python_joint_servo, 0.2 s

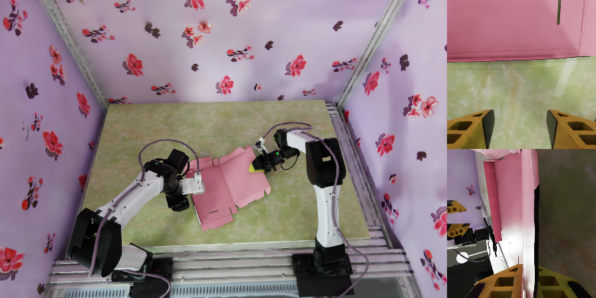R joints 9 134 92 -64 -63 -18, 356 -92 53, -27 86 -43, 14 -41 -90, 2. L joints -26 80 55 -57 7 48, 220 175 98, 7 -16 -98, -96 -27 -2, 45. Camera -150 43 986, 55 -2 -84, -3 -100 1
right.servo_j([0.165, 2.335, 1.612, -1.119, -1.102, -0.306])
right.gripper.move(0.002)
left.servo_j([-0.454, 1.391, 0.967, -1.003, 0.123, 0.840])
left.gripper.move(0.045)

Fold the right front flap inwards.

right.gripper.move(0.000)
left.servo_j([-0.543, 1.386, 0.927, -0.970, 0.085, 0.976])
left.gripper.move(0.046)
